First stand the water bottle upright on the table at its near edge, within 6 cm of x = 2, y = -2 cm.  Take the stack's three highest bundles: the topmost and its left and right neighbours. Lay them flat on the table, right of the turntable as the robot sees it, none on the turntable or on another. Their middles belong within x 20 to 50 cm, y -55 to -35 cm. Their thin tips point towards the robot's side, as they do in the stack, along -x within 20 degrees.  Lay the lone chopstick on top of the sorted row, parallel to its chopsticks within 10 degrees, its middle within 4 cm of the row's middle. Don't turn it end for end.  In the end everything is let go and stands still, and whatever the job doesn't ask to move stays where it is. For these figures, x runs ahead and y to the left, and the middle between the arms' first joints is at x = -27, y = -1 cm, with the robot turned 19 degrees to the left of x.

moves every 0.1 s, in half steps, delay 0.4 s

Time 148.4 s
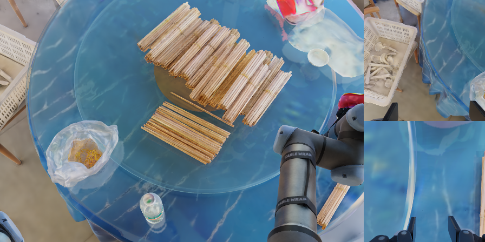C565 R607784356501600506580503440045 L344706359506587549598503482087

R347464670501500494500
R347468670501498494500
R345474671501498494500
R345478671501498494500
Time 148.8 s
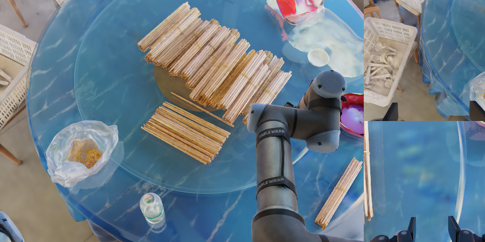C565 R591779374503600506580501440045 L344706359506587549598503482087

R345482671501500494500
R345486671501500494500
R354490663501500494500
R361496654501500494500
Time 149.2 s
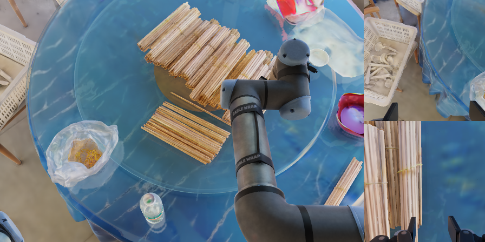C565 R573776395506600506580499440045 L344706359506587549598503482087

R382504633
R398512614
R425520584
R448526560
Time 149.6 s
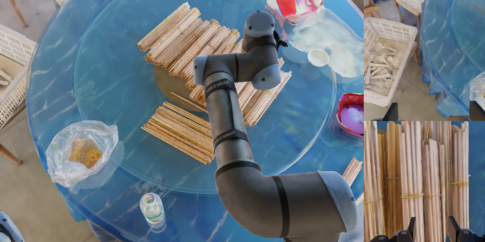C565 R555774416508599507580498440045 L344706359506587549598503482087

R469522537
R483516521
R491508509
R495504505
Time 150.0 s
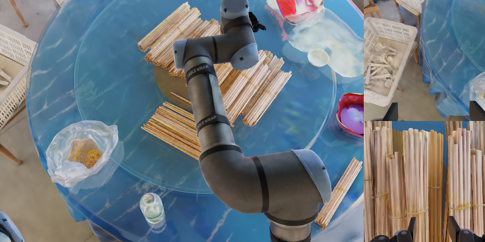C565 R543775430510599507580496440045 L344706359506587549598503482087

hold
hold
hold
hold
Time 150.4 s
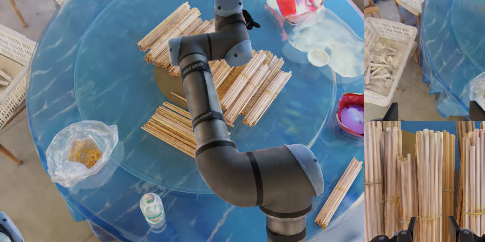C565 R540778434510599507580496440045 L344706359506587549598503482087

hold
hold
hold
hold
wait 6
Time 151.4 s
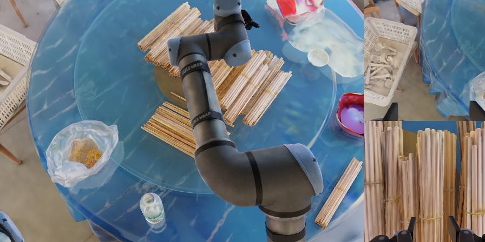C565 R540778434510599507580496440045 L344706359506587549598503482087

R499514494
R496530488
R499540490
R499546494
R500542498
R500536500
R500530500
R500526500
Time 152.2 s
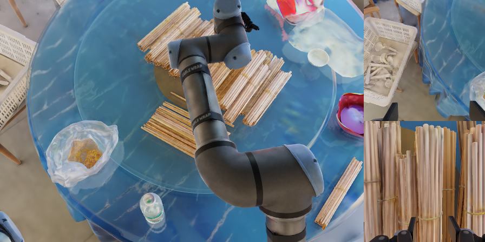C565 R540781433510599507580496440045 L344706359506587549598503482087

R500518500
R500514500
R500510500
R500510500
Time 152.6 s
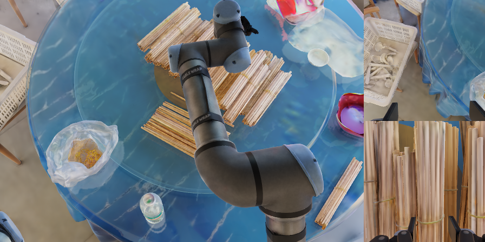C565 R540784433510599507580496440045 L344706359506587549598503482087

R500508500
R500506500
R500504500502498500460
R500500500502498500460
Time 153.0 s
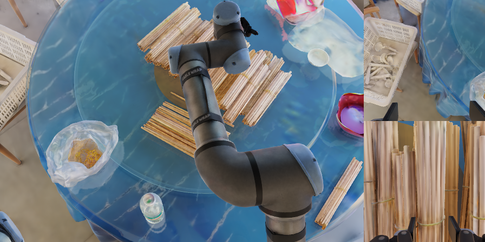C565 R540785433510599507580496440045 L344706359506587549598503482087

R500500500502498500460
R498496500
R500494500500500500462
R498492500500500500462
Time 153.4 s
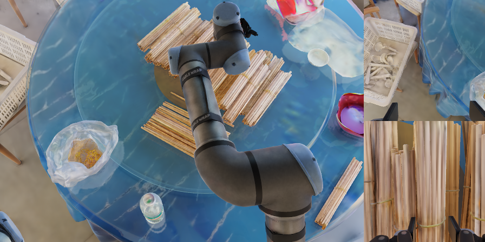C565 R540787433510599507580496440045 L344706359506587549598503482087

R498494502500500500462
R498494502
R498496502
hold
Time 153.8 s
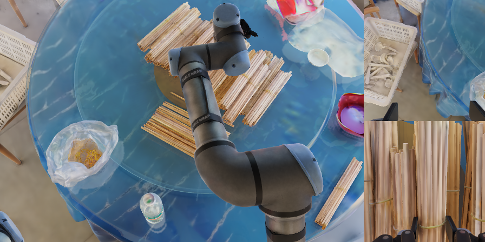C565 R540787433510599508580497441038 L344706359506587549598503482087

hold
R500488498
R497476496
R495456495
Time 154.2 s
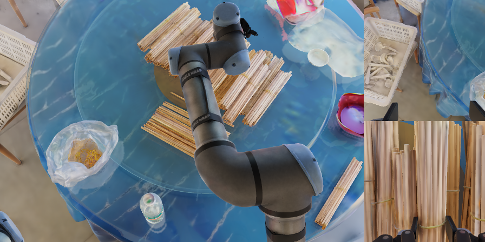C565 R540786433510599508580497441038 L344706359506587549598503482087

R495440495
R495440495
R495446495
R497464496
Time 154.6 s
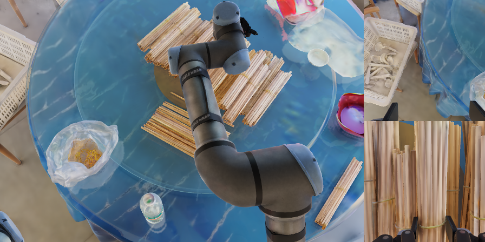C565 R540785433510599508580496441038 L344706359506587549598503482087

R498478498
R500488498
R500494500
hold
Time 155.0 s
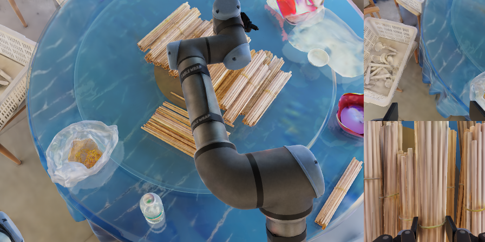C565 R539778432510599508580496441038 L344706359506587549598503482087

hold
hold
hold
hold
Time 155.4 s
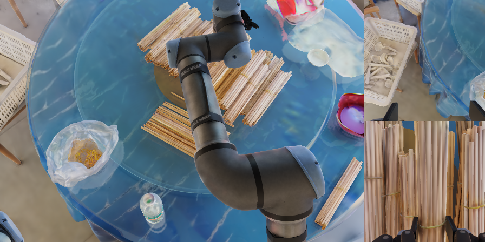C565 R539776432510599508580496441038 L344706359506587549598503482087

R510500484
R522502470
R546502439496502503490
R568502411494502503490
R593504377493502505490
R612506352491502507490
R623510334491502507490
R632512325491502507490
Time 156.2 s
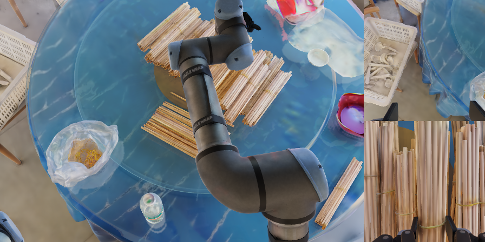C565 R541776429510599507580496441038 L344706359506587549598503482087

R633518319491502507490
R635522316491502507490
R635526316493502505490
R637530316
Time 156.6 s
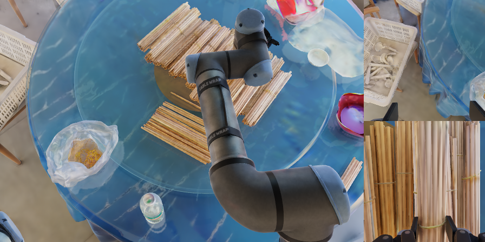C565 R554776413508600504580496440038 L344706359506587549598503482087

R635536316
R635540316
R635546316
R633548319
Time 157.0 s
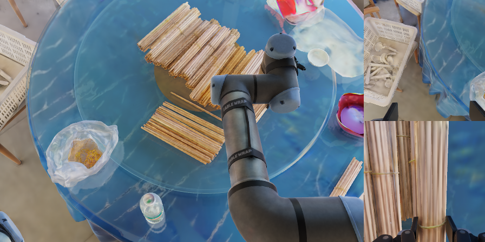C565 R570778391505600500579496439038 L344706359506587549598503482087

R633552319
R633552319
R628556325
R623558332
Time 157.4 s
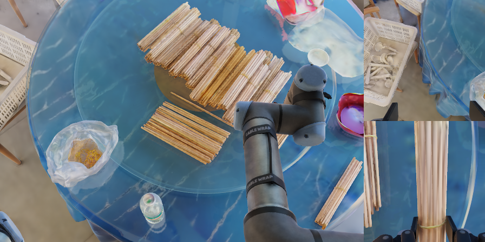C565 R587782369504600499579496439038 L344706359506587549598503482087

R603570359
R584582384
R557582419
R535580448
